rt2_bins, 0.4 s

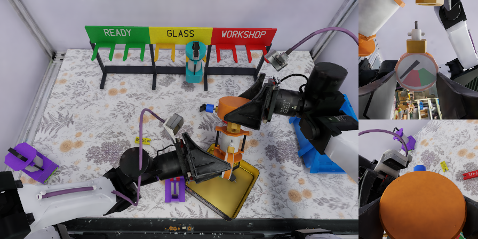R 306 -120 259, 25 96 -11, 77 -27 -58, 87. L 171 -90 232, 27 -96 10, -11 7 99, 56. Camera 14 7 708, 50 0 -87, 1 -100 1

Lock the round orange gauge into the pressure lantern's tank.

0 128 128 128 128 128 128 134 128 128 129 129 127 128 218
